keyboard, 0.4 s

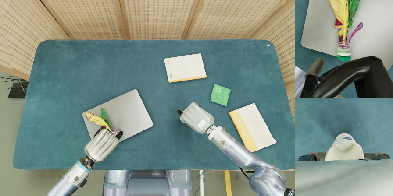R 180 616 73, 4 100 7, -82 -1 58, 66, tips -13 84 126, -29 142 145, -33 74 91, -46 78 77, -59 77 63. L -161 616 -15, 5 99 9, 69 -10 71, 80, tips 8 87 123, 17 155 133, 34 86 85, 42 90 62, 55 91 47. Camera 721, -1 97 25, 100 1 0

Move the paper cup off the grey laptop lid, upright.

R> d30 s1 x4 L> d7 f17 w1 e5 j6 x4
